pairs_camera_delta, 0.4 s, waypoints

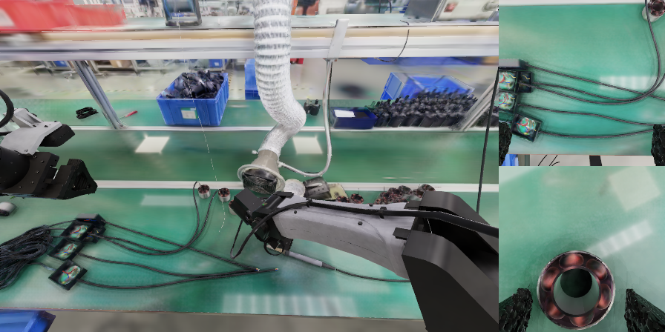R 88 201 561, 27 35 90, 87 30 -38, 63. L -351 39 346, 1 36 93, 100 3 -3, 94. Camera 561, -1 -73 -68

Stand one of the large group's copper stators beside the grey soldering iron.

R: position x=-11 y=-54 z=-70 rotation rx=+0.6 ry=-0.6 rz=+0.8 grip=+1 | L: position x=+0 y=+0 z=+0
